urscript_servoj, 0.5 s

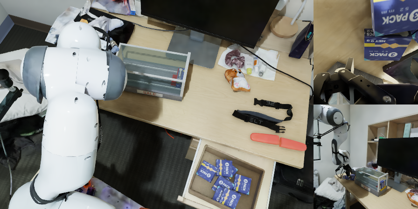R joints 8 44 25 -114 -89 145 142, 538 301 55, 44 -15 -89, 57 81 15, 88. Camera 49 -212 1122, 39 17 -90, 40 -92 0
servoj([0.1402, 0.7592, 0.4305, -1.9876, -1.5464, 2.5265, 2.4806])
rq_move(0)

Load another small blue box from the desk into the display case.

servoj([0.1565, 0.8383, 0.4180, -1.9160, -1.5792, 2.5238, 2.4948])
